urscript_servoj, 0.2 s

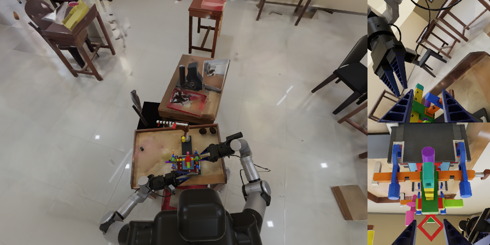R joints -45 -39 13 -75 -90 86 19, 430 -99 192, 1 70 -71, -100 1 -1, 32. L joints -13 46 -37 -97 147 45 -101, 307 2 191, 16 -99 0, -59 -9 -80, 35. Camera 51 19 1338, 50 -1 -87, -4 -100 -2
servoj([-0.7924, -0.6795, 0.2305, -1.3025, -1.5705, 1.5081, 0.3306]) # right
rq_move(175) # right
servoj([-0.2355, 0.8087, -0.6490, -1.6863, 2.5683, 0.7791, -1.7694]) # left
rq_move(168) # left

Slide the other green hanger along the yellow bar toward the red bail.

servoj([-0.3059, 0.8080, -0.6397, -1.6288, 2.5247, 0.8671, -1.6902]) # left
rq_move(166) # left
